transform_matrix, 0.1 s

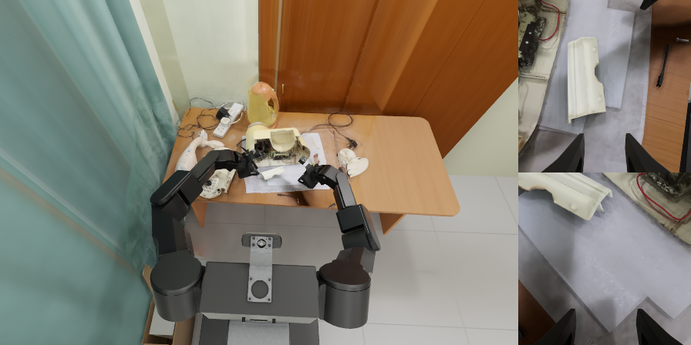R 575 -173 56, 38 48 -79, 79 -61 1, 43. L 567 42 114, 17 -67 -72, -96 -27 2, 29. Camera -139 -5 1194, 54 3 -84, 4 -100 0
right matrix: 0.474 0.795 0.379 0.575 0.636 -0.607 0.477 -0.173 0.609 0.015 -0.793 0.056; gripper: 0.043
left matrix: 0.206 -0.964 0.170 0.567 -0.695 -0.266 -0.668 0.042 0.689 0.020 -0.724 0.114; gripper: 0.029

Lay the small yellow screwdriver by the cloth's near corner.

right matrix: 0.531 0.688 0.495 0.599 0.529 -0.725 0.441 -0.191 0.662 0.028 -0.749 0.071; gripper: 0.044
left matrix: 0.125 -0.979 0.160 0.548 -0.611 -0.203 -0.765 0.060 0.782 -0.002 -0.624 0.125; gripper: 0.022
